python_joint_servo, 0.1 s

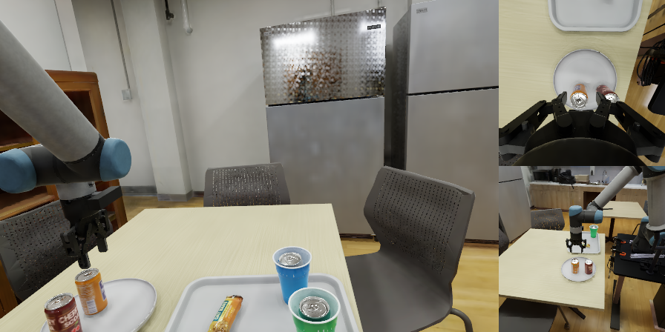R joints -168 -71 119 -138 -90 91, 461 238 168, 0 0 -100, -98 -20 0, 62. Camera -19 -339 503, 92 31 -24, 29 -95 -10
arm.servo_j([-2.926, -1.241, 2.073, -2.405, -1.567, 1.580])
arm.gripper.move(0.062)

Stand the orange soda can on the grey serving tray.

arm.servo_j([-2.856, -1.187, 2.021, -2.405, -1.567, 1.650])
arm.gripper.move(0.063)
